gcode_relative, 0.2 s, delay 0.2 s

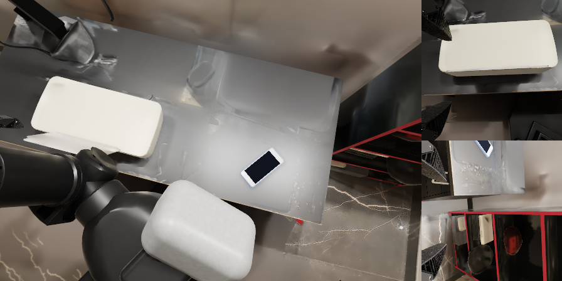R 273 -443 208, 75 31 -59, 39 -92 2, 92. L -98 493 329, 29 8 -95, -86 -42 -30, 92. Camera 149 13 1102, 15 15 -98, 70 -72 0

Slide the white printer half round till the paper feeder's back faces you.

T2 G91 G1 X-0.2 Y-0.7 Z-0.1
